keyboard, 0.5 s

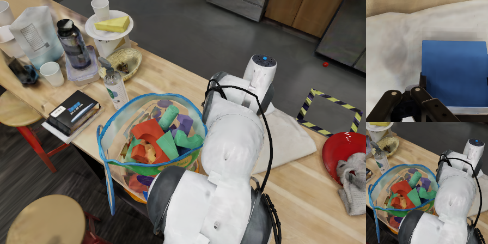R 228 830 529, -1 100 -3, 32 3 95, 66. Camera 882, 0 83 55, 100 0 0

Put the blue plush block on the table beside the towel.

> a1 r30 x40
